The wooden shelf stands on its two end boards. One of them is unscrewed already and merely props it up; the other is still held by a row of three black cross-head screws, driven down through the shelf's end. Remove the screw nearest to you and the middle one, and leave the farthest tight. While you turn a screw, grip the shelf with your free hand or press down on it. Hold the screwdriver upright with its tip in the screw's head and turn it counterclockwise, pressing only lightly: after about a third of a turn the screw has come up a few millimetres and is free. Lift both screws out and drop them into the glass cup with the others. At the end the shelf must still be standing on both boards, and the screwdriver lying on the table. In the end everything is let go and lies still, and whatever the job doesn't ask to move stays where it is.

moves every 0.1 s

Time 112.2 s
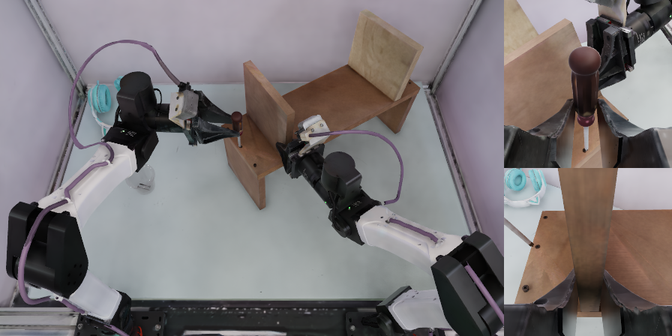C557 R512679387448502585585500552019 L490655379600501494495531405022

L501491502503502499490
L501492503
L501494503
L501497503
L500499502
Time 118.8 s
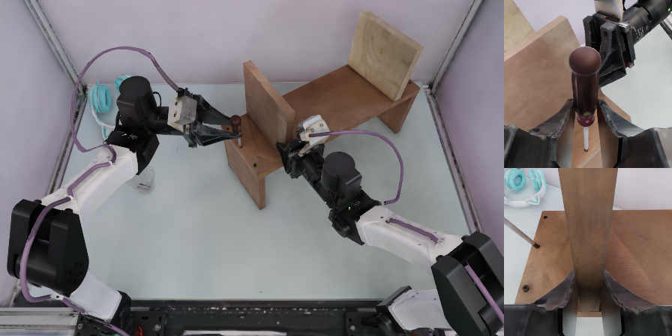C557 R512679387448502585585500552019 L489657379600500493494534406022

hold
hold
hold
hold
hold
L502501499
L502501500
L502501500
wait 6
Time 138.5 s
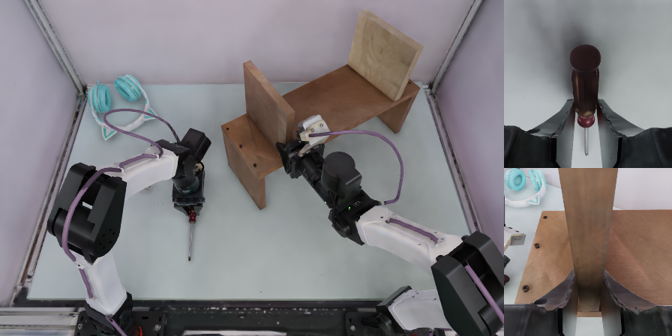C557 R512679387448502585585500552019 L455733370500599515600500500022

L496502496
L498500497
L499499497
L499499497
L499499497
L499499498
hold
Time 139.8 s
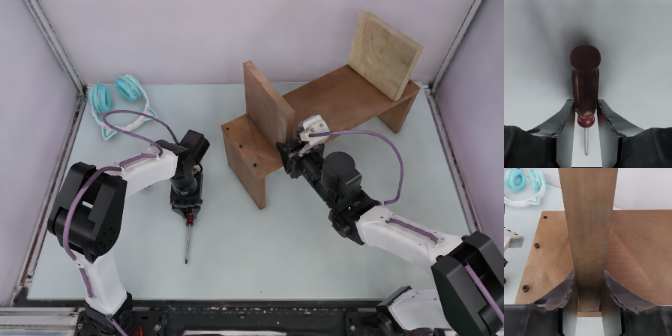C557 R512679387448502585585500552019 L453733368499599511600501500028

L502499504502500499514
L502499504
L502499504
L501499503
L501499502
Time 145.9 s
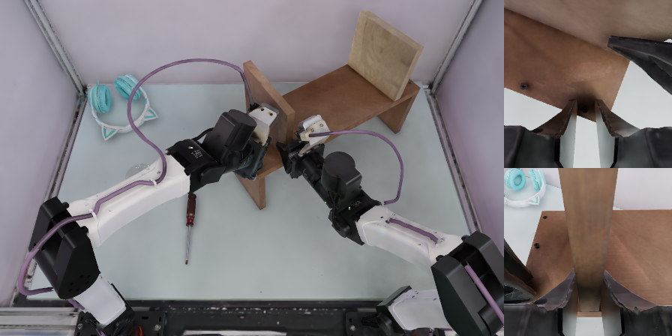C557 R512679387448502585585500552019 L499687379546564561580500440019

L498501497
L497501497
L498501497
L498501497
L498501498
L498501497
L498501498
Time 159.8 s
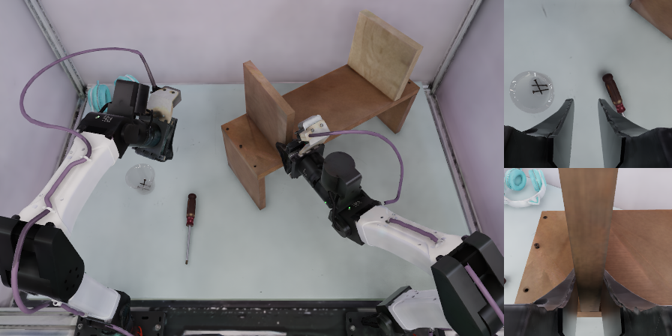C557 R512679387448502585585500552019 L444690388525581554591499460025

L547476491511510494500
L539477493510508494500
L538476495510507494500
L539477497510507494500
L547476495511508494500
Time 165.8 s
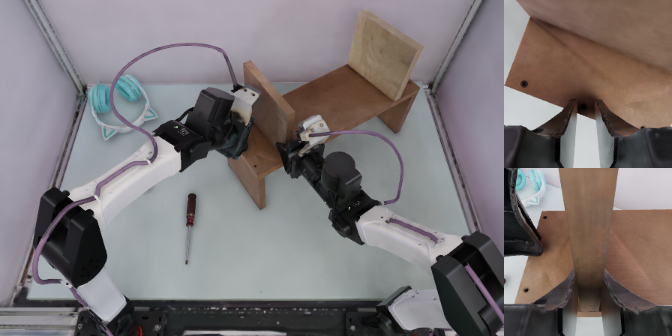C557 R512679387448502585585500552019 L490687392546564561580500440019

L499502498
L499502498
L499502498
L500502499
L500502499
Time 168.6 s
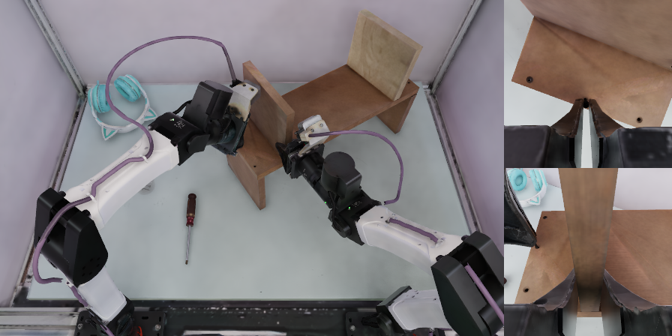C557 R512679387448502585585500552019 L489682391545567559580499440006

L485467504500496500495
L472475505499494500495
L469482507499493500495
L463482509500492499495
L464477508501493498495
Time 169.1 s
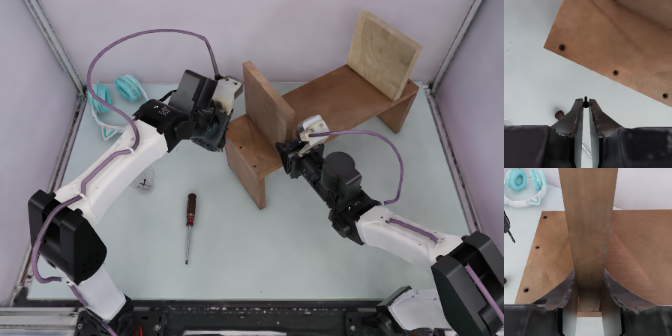C557 R512679387448502585585500552019 L477683390536576554584498447006

L462475508502493498495
L472471508505495497495
L472471509506495497495
L471472510506495497495
L464474511505494498495
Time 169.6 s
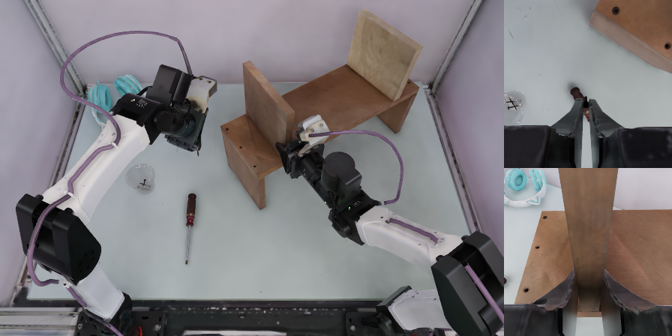C557 R512679387448502585585500552019 L462684390528582550590497456006

L471474511507495498495
L471477512507495499495
L471481511507496499495
L466486511506495499495
L471486512506496499495
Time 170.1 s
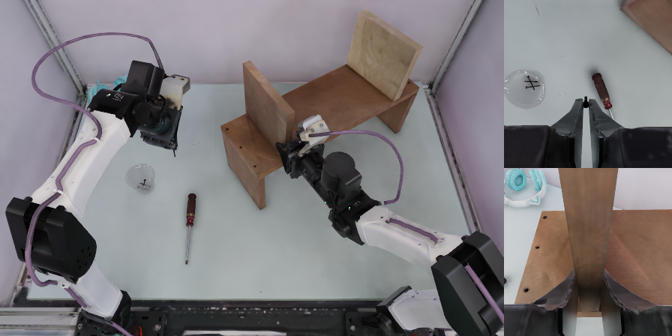C557 R512679387448502585585500552019 L447685391521585548594497465006

L471494510505496500495
L473503508504497501495
L470510508503497501495
L477505510505498500495
L477507514507497500495
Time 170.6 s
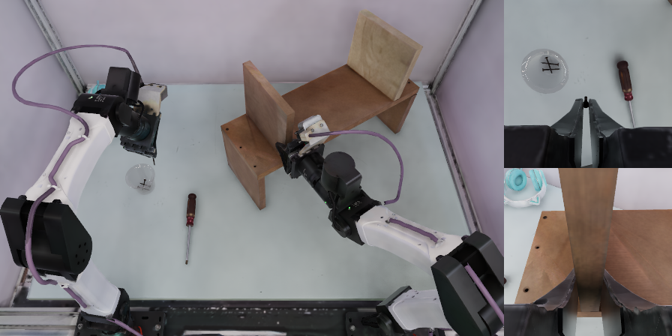C557 R512679387448502585585500552019 L434692389515589542596497473006

L480511516507498500495
L479517517507498501495
L483511519509498501495
L483509522510498501495
L487507522510499501495
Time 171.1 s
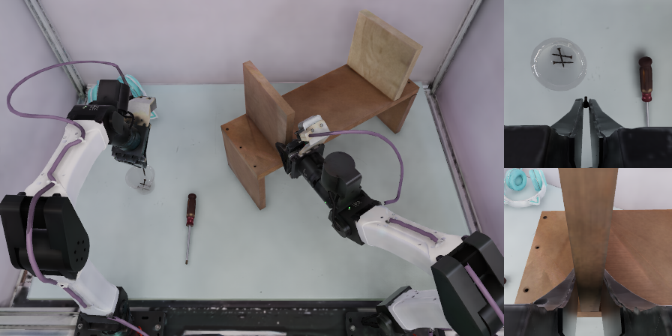C557 R512679387448502585585500552019 L427701388512591539597497477006

L487507522510499501495
L489506522509500501495
L489505522509499501495
L492503522509500501495
L493504521508500501495
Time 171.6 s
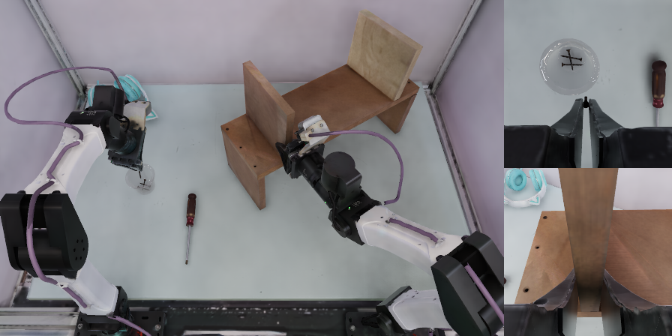C557 R512679387448502585585500552019 L423705388511591540598498479006

L494504520507500501495
L493504520507500501495
L493505519507500501495
L494503519507500501495
L496501519508500501495
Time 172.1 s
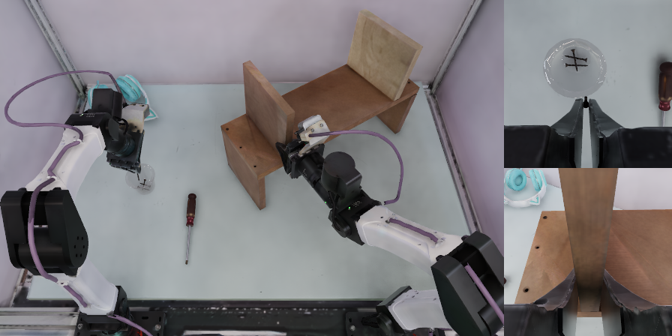C557 R512679387448502585585500552019 L422707388510592539598498480006

L497498520508501500495
L498497519508501501495
L498496519508501501495
L499497519508501500495
L499497518507501500495
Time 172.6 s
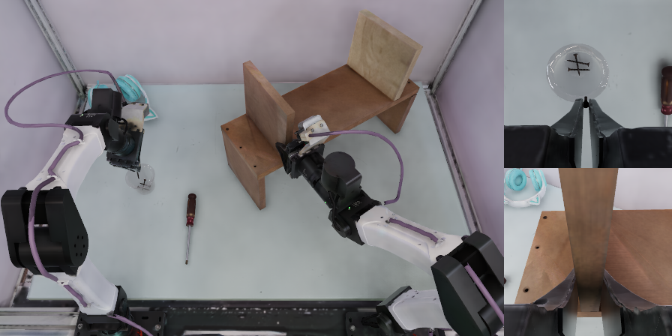C557 R512679387448502585585500552019 L421708390510591541598499480006

L499497514506500500495
L500497510504500500495
L500496506503500500495
L500497503
L500498501
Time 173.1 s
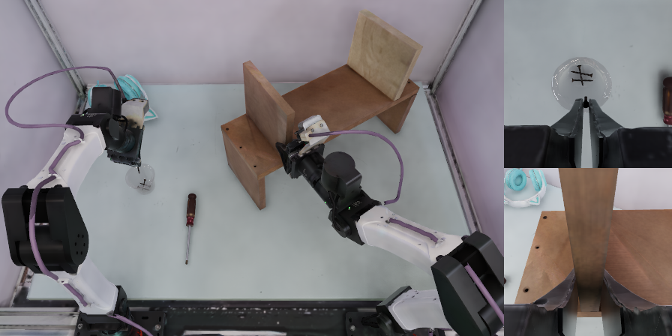C557 R512679387448502585585500552019 L421707393510589545598500479006

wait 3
L500508500
L500515500
L500521500
L500519498
L500518499
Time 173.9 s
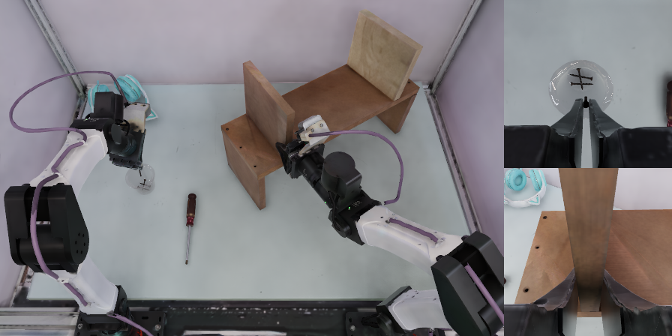C557 R512679387448502585585500552019 L421711393510589545598500479006

L500515500
L500515500
L500516499
L500516499
L500516498
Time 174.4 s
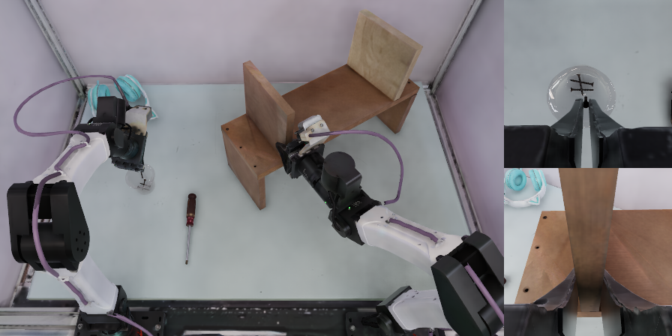C557 R512679387448502585585500552019 L421715394510588546598500479006

L500515498
L500512498
L500509498
L500507498
L500506497
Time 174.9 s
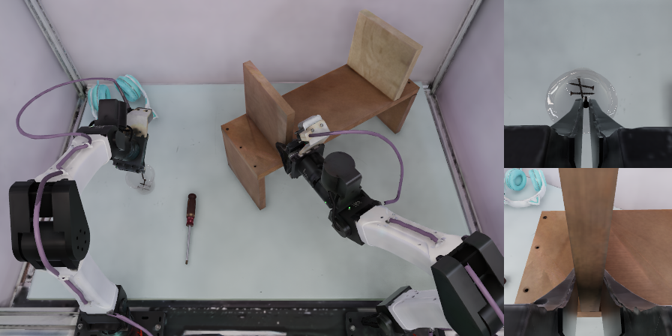C557 R512679387448502585585500552019 L421717394510588546598500479006

L500506497
L500506496
L500504497
L500502498
hold
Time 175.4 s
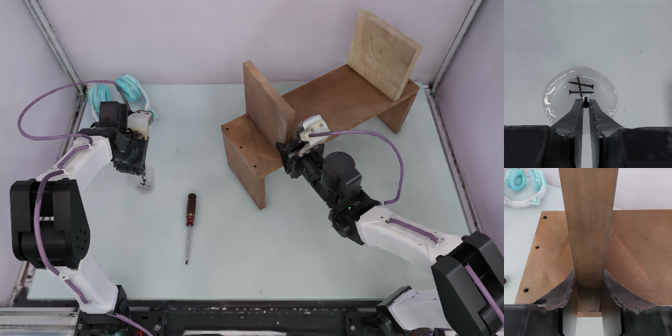C557 R512679387448502585585500552019 L421718393510589545598500479006

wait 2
R500500500500500500527 L500500500500500500515
R500500500500500500527 L500500500500500500515
R500500500500500500525 L500499501500500500513
L500500500
hold
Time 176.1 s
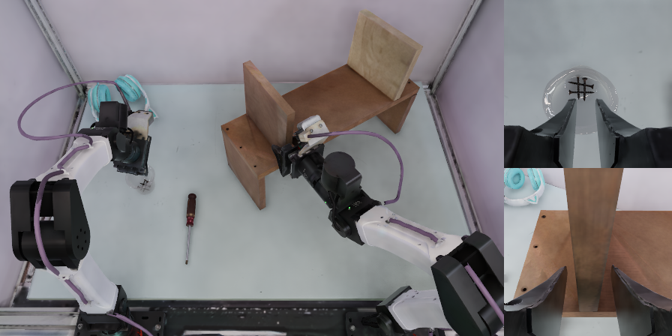C557 R512679387448502585585498552044 L421718393510589545598500479020

hold
hold
R504499492 L500485500
R509497484 L500470500
R512497480 L500463500
R515498476 L499451499
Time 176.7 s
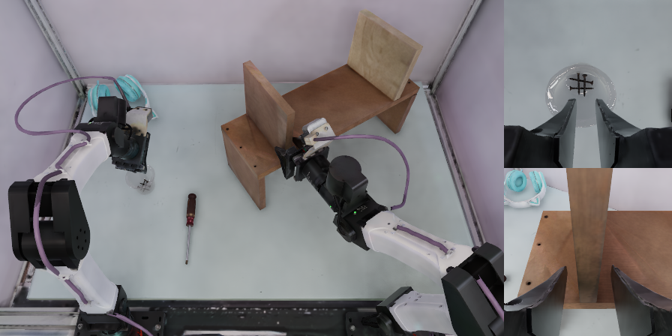C557 R515676384448499585585498552044 L421714394510589544598499479020

R513501476 L499449493
R512508478496500499500 L498450487
R508511484496500499500 L499458489
R506512486496500499500 L499462488
R505513488495500498500 L499466489
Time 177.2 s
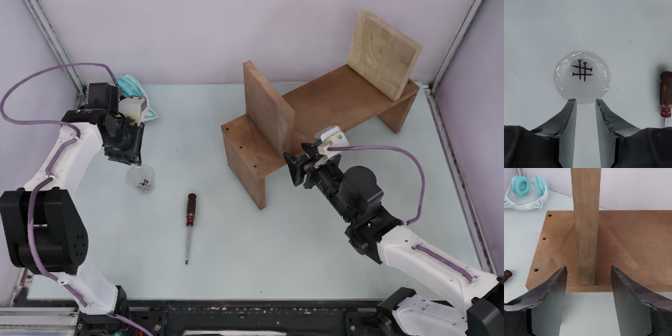C557 R519674378448498585585499552044 L420704392510590543598499480020

R506513488495500498500 L499467489
R506509488496500499500 L499466492503500500500
R504510489497500499500 L499467492504500500500
R503512491497500499500 L499469493504500500500
R503512492496500499500 L499471494504500500500
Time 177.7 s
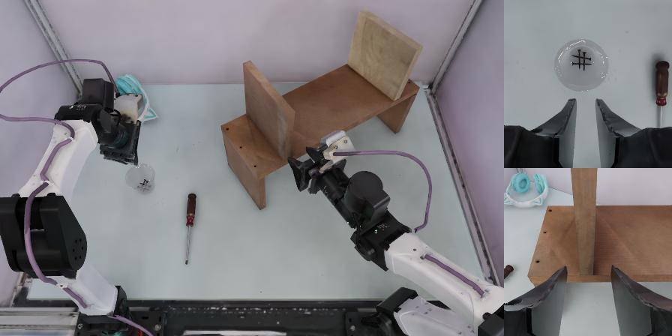C557 R521673375448498585585499552044 L420699389510590542598499480020

R502511492496500499500 L499471495504500500500
R502509491497499499500 L500471495504501500500
R502510493497499499500 L500473495504501500500
R500511494497499499500 L500476496504501500500
R499512496497500498500 L500478497504500500500
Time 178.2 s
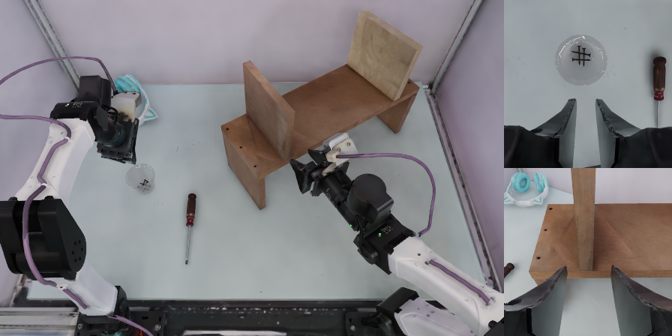C557 R522673373448499585585499552044 L420697388510590542598498480020

R499512496497500499500 L500480498504500501500
R499511496497500499500 L500480499504500501500
R499511496497499499500 L500480499504500501500
R499508497 L499481499504500501500
R500504498 L499487499503500501500
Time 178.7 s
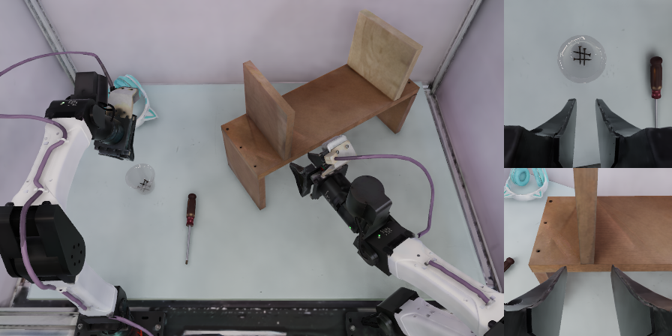C557 R522676373448501585585499552044 L420692388510589545598499480020

R499502499 L499496498
L500502499
L499505500
L499505501
L498504501
L499504501
L499504501
L500504501
L500504501
L500504501
L500504501
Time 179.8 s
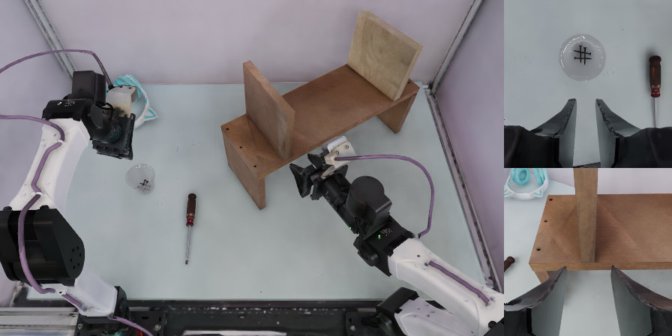C557 R522676372448502585585500552044 L420691388510589545598500480020

L500503501
L500502501
hold
hold
hold
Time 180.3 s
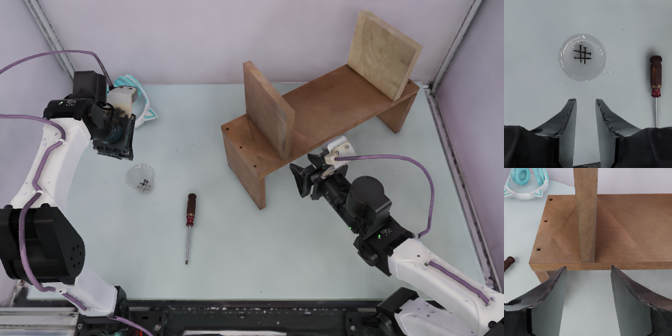C557 R522676372448502585585500552044 L420691388510589545598499480020

hold
hold
hold
hold
hold
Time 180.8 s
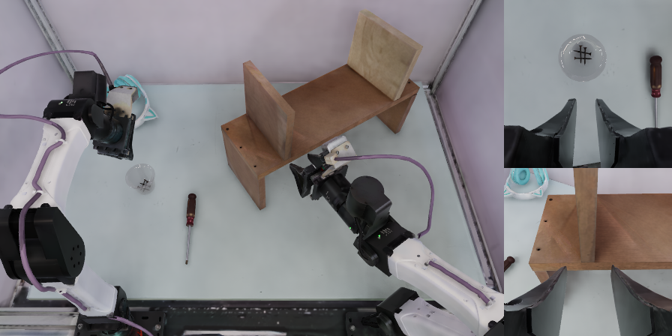C557 R522676372448502585585500552044 L420691388510589545598500480020

done
